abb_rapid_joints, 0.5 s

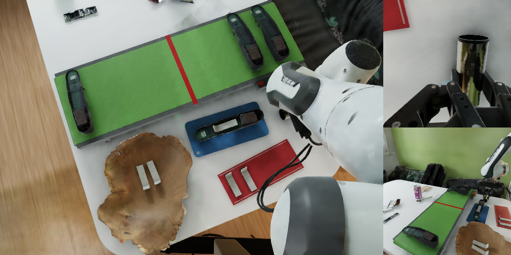R joints 1 37 -14 -114 19 151 43, 578 -141 16, -1 -1 -100, 94 35 -1, 33. Camera 298 178 854, 24 0 -97, 5 -100 1
MoveAbsJ [1.3,37.5,-13.7,-114.4,18.7,151.3,43.0], vmax, fine, tool0;
g_MoveTo 33.3;

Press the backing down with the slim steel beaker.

MoveAbsJ [1.2,34.5,-14.0,-115.5,17.8,149.5,43.0], vmax, fine, tool0;
g_MoveTo 0.0;
